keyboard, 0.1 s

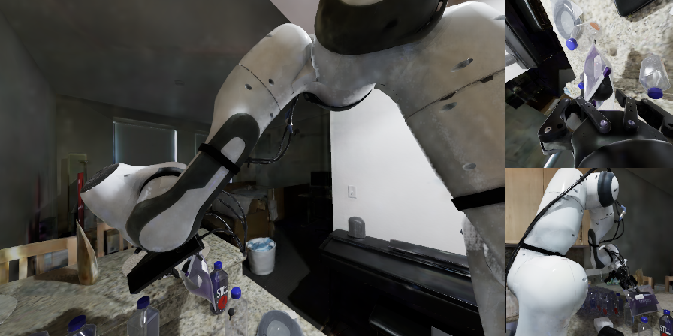R -192 279 471, 22 79 57, -82 47 -34, 68. Camera 535, 0 -1 100, 100 2 0

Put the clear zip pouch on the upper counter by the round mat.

> a3 r3 w7 x40
